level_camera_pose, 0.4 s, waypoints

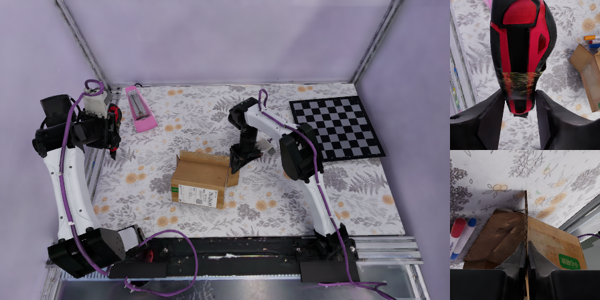R 26 888 440, -10 88 -46, 43 -38 -82, 3. L -349 676 450, 18 70 69, 97 -1 -24, 33. Camera 958, -1 86 51, 100 1 0
R506722360490588454543462418003 L413669363518570569597499476033

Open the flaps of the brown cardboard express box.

R507722357491588453544461419000 L413669363518570569597499476022
